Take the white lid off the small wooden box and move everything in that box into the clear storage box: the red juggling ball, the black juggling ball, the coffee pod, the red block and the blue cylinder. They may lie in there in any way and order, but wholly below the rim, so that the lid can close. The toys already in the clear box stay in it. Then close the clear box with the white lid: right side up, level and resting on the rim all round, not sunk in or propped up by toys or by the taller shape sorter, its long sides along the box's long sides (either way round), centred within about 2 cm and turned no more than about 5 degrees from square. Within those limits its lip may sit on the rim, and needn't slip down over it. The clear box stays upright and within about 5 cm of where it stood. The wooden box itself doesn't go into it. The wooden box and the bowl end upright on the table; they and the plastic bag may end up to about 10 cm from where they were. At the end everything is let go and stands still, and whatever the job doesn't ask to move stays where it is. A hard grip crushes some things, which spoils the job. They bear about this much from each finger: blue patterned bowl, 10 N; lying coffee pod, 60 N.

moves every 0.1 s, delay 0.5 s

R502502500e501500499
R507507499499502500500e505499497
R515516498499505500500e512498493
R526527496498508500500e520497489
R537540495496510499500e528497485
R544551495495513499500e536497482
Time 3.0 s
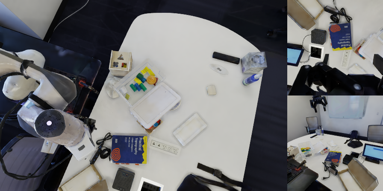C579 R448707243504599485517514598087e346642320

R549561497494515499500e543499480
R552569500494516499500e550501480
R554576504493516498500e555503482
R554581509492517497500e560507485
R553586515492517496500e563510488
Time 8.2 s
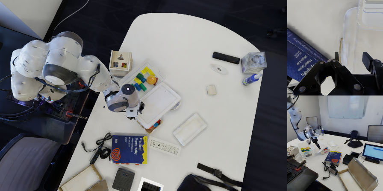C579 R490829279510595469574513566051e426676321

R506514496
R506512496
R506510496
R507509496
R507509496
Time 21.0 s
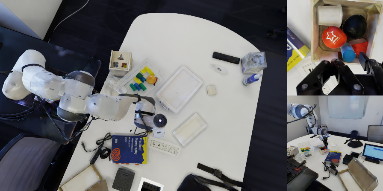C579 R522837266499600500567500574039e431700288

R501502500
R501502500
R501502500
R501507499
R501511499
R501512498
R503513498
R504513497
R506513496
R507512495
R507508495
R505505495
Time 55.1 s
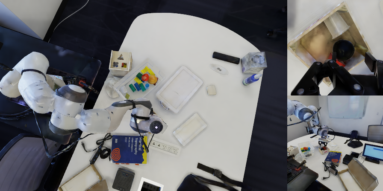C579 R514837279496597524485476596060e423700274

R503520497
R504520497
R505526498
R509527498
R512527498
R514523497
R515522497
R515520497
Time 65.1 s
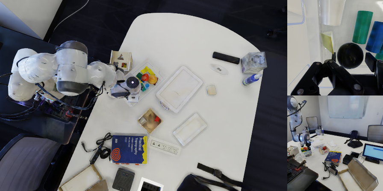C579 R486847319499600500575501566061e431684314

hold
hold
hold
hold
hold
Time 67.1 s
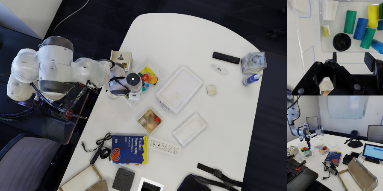C579 R489826318501600501574499567054e421670310

R508497478508473501500
R511500481509473501500
R513504481509473501500
R514506482510473501500
R514508481510473501500
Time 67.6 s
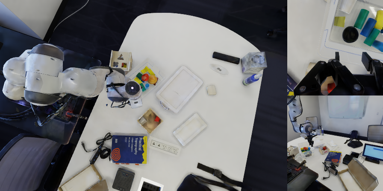C579 R488818307499600507550494587049e414666299

R514509481510472500500
R514510481510472500500
R514511481510472500500
R515513481509472500500
R515515481509472500500
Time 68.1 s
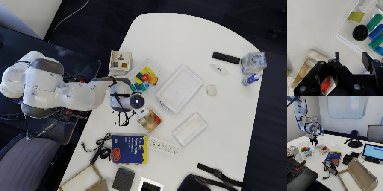C579 R491818297495599515519487597049e412669288

R515516482509472500500
R515516482509472500500
R516517482509472500500
R516517482510471500500
R516518481510471500500
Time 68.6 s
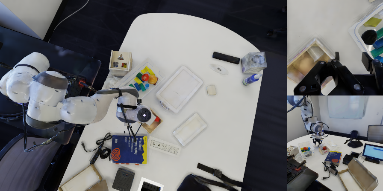C579 R494821287488597521487477596049e414678279

R517519481510471500500
R517523484508477499500
R516525489507483499500
R514525494505488499500
R512522497504491500500
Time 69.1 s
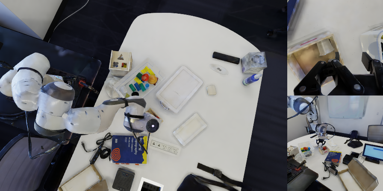C579 R497825278480595524456469584049e417688272

R511518500503492500500
R510515501503493500500
R509512502502493500500
R508511502502493500500
R507509504501494501500
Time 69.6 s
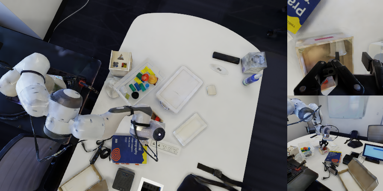C579 R500832271476593526441464572049e420700269

R504504506501495501500
R501501507501496501500
R500500507501496500500
R500499507501496500500
R500499507501496500500
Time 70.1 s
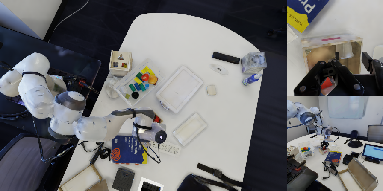C579 R502836269475593527438463569049e421705269

R500499507501496500500
R500499507501496500500
R500499507501496500500
R500499507500497500500
R500499506
R499499504
R498500501
R498499498
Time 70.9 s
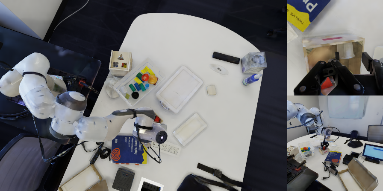C579 R502836269474593527437463568049e422706269

R498498498
R499498499
R500498501
R500499502
R499500502
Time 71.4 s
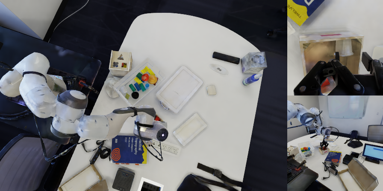C579 R502837271473593526435463566049e422706270

R499500502
hold
hold
hold
hold
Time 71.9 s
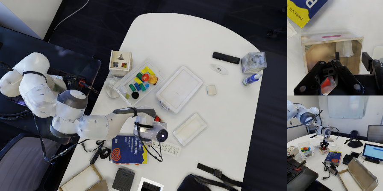C579 R502836270474593527436463567049e422706270

hold
R503511499
R505521498
R505527498
R508531499
R508529502
R507525505
R507521504
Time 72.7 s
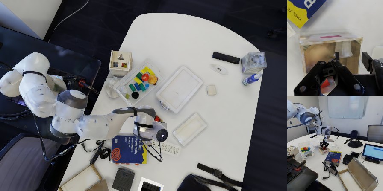C579 R501837270473593526436462567049e423706270

R508520502
R508524502
R508527502
R508530502
R508531502
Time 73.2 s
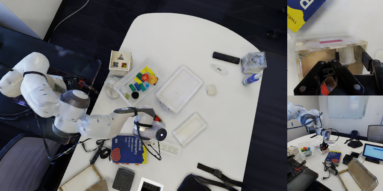C579 R500842271472592526436461567049e424709271

R508533502
R508536502
R506533503
R505529503
R507520501
R509512498
R511509497
R511508497
R510509498
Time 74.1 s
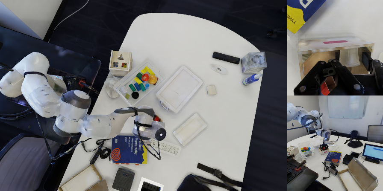C579 R499846272472592526436462567049e424711271

R510509498
R509509499
R507508500
R504506500
R502503500
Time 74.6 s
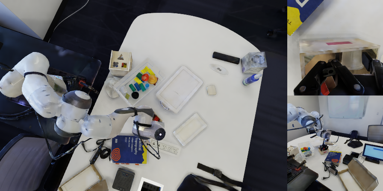C579 R499848272472592527436462567049e424713271

hold
hold
R499498499
R499498499
R499498500
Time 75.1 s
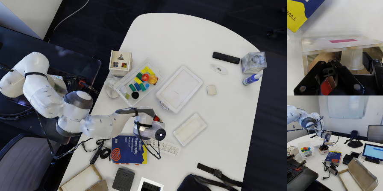C579 R501850272474593527436462567049e425715271

R499498500
R498499500
R498499500
R498499500
R498499501
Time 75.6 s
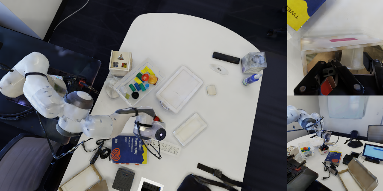C579 R502850272474593526435463567049e425716271

R498499501
R498499501
R498499501500500501460
R498499501500500501460
R498499501500500501460
R498500501500500501460
R498500501500500501460
R498500501
R496495500
R494490500
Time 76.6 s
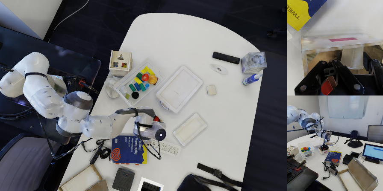C579 R502850271474593527435463567046e425715271

R493469500
R492448500
R491431504
R488420508498500499490
R483423523495501497490
R478428538492501495490
R475447547492502494490
R474463550492502493490
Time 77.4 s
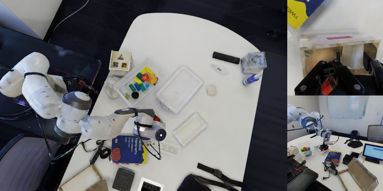C579 R502843272474593527435463566046e423709271

R474474548493502494490
R476485544493502494490
R479490543493502494490
R482492543493502493490
R488493529494502494490
